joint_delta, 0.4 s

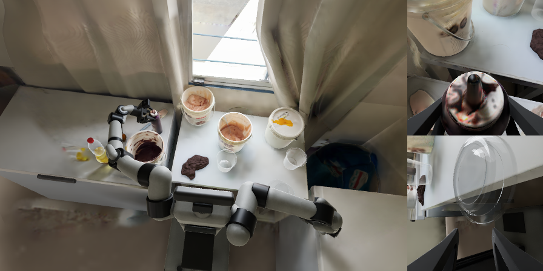R joints 20 106 -45 -79 110 0 -82, 137 -487 42, 55 67 -49, -7 -55 -83, 35. L joints -37 47 -22 -51 24 -16 -87, 527 331 187, 18 -79 -58, -97 -22 0, 53. Camera -164 -1 1346, 46 3 -89, 11 -99 2

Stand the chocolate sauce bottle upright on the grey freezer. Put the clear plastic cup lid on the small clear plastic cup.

R506467486529610613482501 L501496504506496498501489
